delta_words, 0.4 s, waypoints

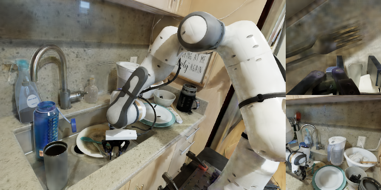R -37 621 600, 5 98 -20, -97 0 -25, 36. Camera 652, 7 40 91, 99 -17 0

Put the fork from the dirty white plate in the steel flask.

R right 1 up 2 close 36
